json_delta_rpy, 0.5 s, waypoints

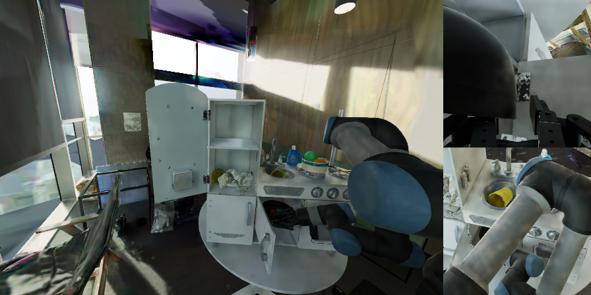R 488 -49 261, 73 49 -48, -60 80 -8, 27. Camera 47 489 765, 87 -44 -22, -45 -89 3

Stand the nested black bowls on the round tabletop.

{"arm": {"position": {"x": 3.9, "y": -2.6, "z": -12.4}, "rotation": {"roll": -23.5, "pitch": 18.8, "yaw": -3.2}}}
